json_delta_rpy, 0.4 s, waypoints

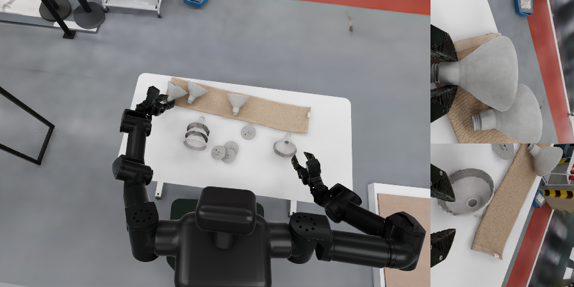R 376 -377 112, 82 9 -56, 24 -95 19, 41. L 693 269 34, 65 -45 -62, -57 -82 0, 33. Camera 13 33 1354, 31 -1 -95, 2 -100 1

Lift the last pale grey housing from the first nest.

{"right": {"position": {"x": 3.0, "y": 0.2, "z": -2.8}, "grip": 0.42}, "left": {"position": {"x": -0.7, "y": 1.9, "z": -0.6}, "rotation": {"roll": 0.0, "pitch": 0.1, "yaw": 0.1}, "grip": 0.49}}
